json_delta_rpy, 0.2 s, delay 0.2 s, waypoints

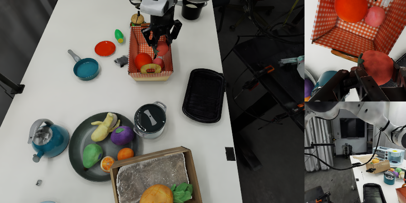R 609 -286 183, 4 13 -99, -100 5 -3, 42. Camera 838 122 677, -19 -41 -89, -90 43 0

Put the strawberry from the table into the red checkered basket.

{"arm": {"position": {"x": 9.9, "y": -31.3, "z": -38.5}, "rotation": {"roll": 2.5, "pitch": -0.3, "yaw": 4.0}, "grip": 0.03}}
